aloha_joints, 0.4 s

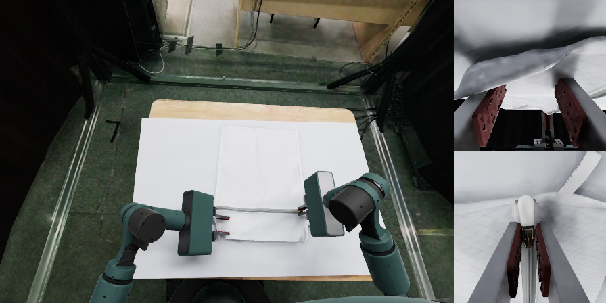R joints 114 -101 61 115 -6 -118 -55, 376 -283 34, 1 9 -100, -99 15 0, 9. L joints -85 -123 133 -105 0 86 -109, 367 -47 16, -10 -71 -70, 99 -15 1, 33. Base. Head -9 66. Camera 310 -7 684, 40 -11 -91, -14 -99 6
[-1.491, -2.144, 2.327, -1.832, -0.008, 1.497, -1.901, 0.39, 1.989, -1.769, 1.071, 2.007, -0.103, -2.065, -0.967, 0.10, 0.000, 0.000, 0.000, -0.148, 1.149]

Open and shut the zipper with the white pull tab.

[-1.486, -2.142, 2.336, -1.833, 0.007, 1.496, -1.906, 0.37, 1.993, -1.788, 1.051, 1.988, -0.122, -2.060, -0.956, 0.00, 0.000, 0.000, -0.001, -0.148, 1.149]
